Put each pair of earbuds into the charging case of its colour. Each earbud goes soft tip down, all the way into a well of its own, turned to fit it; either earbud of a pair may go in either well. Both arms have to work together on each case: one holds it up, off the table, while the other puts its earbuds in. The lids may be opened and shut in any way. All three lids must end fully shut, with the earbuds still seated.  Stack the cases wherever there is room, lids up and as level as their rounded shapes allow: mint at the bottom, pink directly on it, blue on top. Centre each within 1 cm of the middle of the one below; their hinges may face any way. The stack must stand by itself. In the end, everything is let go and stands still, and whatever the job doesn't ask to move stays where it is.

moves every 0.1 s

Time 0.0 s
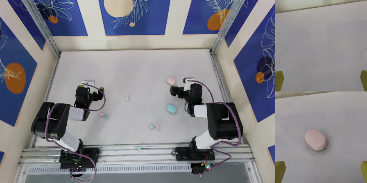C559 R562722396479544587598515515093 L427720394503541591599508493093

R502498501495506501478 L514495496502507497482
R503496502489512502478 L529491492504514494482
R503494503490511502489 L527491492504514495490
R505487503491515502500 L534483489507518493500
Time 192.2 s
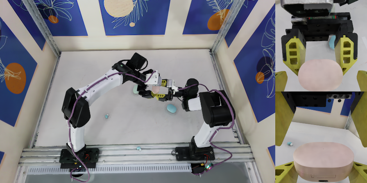C559 R519699375401501514514479597058 L522690373572570502483519403084

L505512504503498500500
L505512504503498500500
L504509504
L504504503
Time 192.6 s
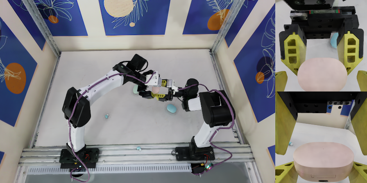C559 R519699375401501514514479597058 L523693373571570503484521403084

L504503502
L503504501
L503504501
L503504501
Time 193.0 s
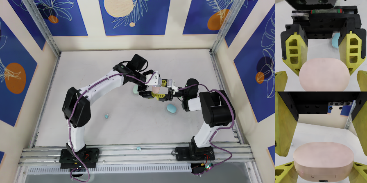C559 R519699375401501514514479597058 L523693374571570504485521404084

L503502500
L503501500
L502500499
L501500498
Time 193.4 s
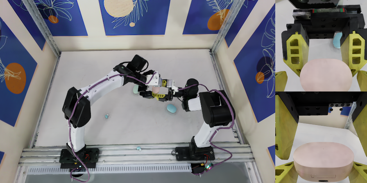C559 R519699375401501514514479597058 L523694374571570505486522403084

hold
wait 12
L501499497500501500500
L503500495501502499500
L502500496
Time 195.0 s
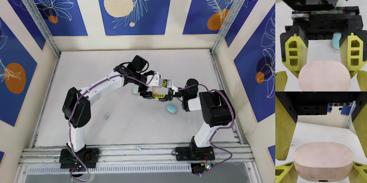C559 R519699375401501514514480597058 L524694374572570505485522404084

L501499498
R500498501 L501499499
hold
hold
hold
R500498501
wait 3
L500500500499502500500
L501501500499502499500
hold
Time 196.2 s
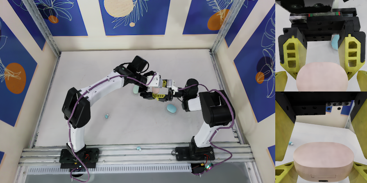C559 R519699375401501514514480597058 L524694373572569505485522404084

hold
hold
hold
hold
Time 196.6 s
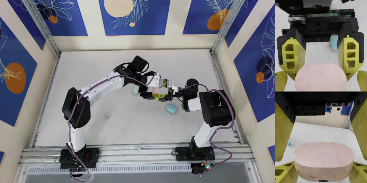C559 R519699375401501514514480597058 L524694373573569504484522404084

L500501501
L500502502
L499502502
L499502502
L499502502
L499502503
L499502504
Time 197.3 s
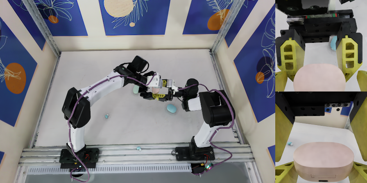C559 R519699375401501515514480597058 L524693372573568503483522404084

L499502504
L500502502
L500502501
L500502502
L499502502
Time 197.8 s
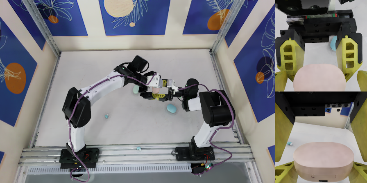C559 R520699375401501515514479597058 L524693372573568502483522404084

L500502502
L500502501
L500502501
L500502502500500500494
L500502501500500500494
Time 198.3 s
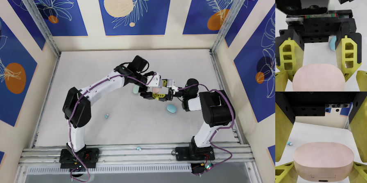C559 R520699375401501515515479597058 L524694372573568502482522404081

L500502501500500500487
L500501502501499500487
R499500498 L500501503501499500487
L500501502501499500487
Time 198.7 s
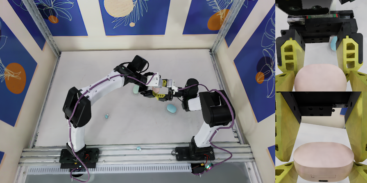C559 R519699375401501515514478597058 L524693373573568502483522404063

L499502501500499500487
L499502500500499501487
L499502500500499501494
L499502500500499501494
